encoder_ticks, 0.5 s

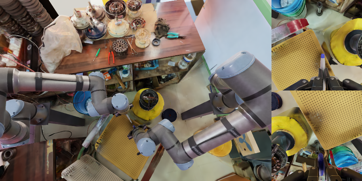R joints 32 -121 -95 -55 70 -87, -144 -22 53, 30 16 -94, -49 87 -1, 12. L joints -171 -118 -97 -56 90 -110, -30 41 63, 0 1 -100, 48 -88 -1, 7. Camera -178 -29 962, 31 -1 -95, -6 -100 0
2414,667,967,1420,2843,1057,12,107,703,950,1414,3071,798,7

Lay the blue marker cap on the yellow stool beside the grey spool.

2417,669,965,1421,2844,1063,0,107,703,950,1414,3071,798,0
